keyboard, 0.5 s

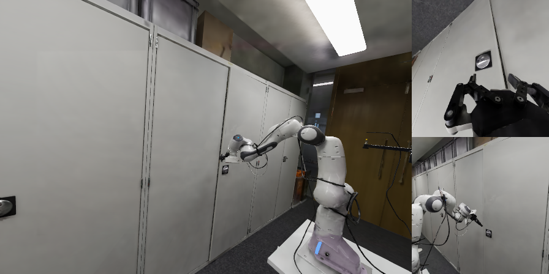R 220 318 1207, -6 72 69, -100 0 -9, 88. Camera 867, 1 9 100, 100 -9 0

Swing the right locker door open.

> a3 r1 w22
